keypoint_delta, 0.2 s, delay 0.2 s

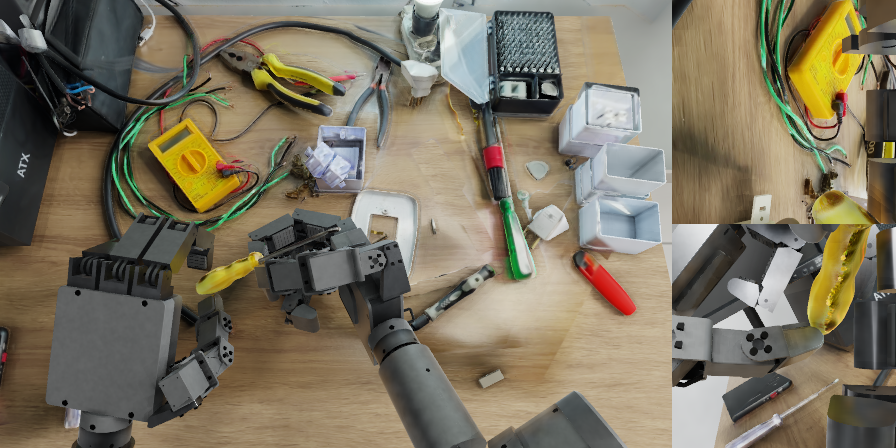R -88 461 113, -98 -19 -5, 19 -87 -45, 13, tips -60 -78 127, -63 -103 127, -34 -103 110, -5 -90 64. L -150 490 111, 35 85 39, -30 -30 91, 26, tips -58 90 121, -59 121 117, -35 144 124, -11 105 32. Camera 619, -2 94 33, 100 2 0

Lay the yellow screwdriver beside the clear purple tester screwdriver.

R501501500501496500499504504i500501499m500500500r500500500 L501503504505504484496495513t500502498i501498499m509473485r500500500
